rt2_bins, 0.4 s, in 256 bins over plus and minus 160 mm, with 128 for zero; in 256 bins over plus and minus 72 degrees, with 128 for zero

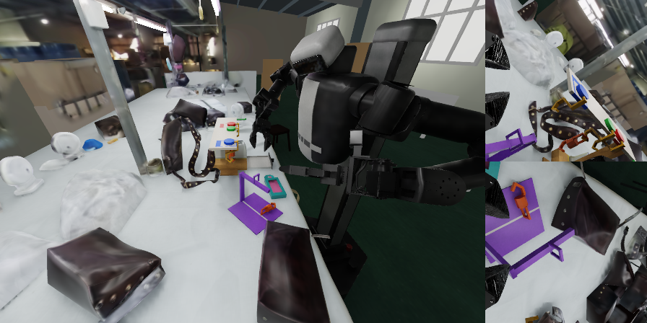R 258 -106 255, 27 81 -52, 91 -4 41, 51. L 263 199 334, 73 -65 -19, -64 -56 -53, 24. Camera 482 658 662, -15 -84 -52, -98 18 -1

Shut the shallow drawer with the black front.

0 119 49 67 133 158 57 110 128 128 128 128 128 128 188
